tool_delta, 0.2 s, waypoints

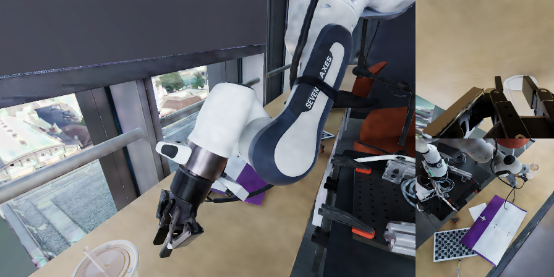R -122 353 280, -50 82 -30, 54 2 -84, 26. Camera 414, -4 42 91, 100 9 0

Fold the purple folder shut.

R518481458518522511499
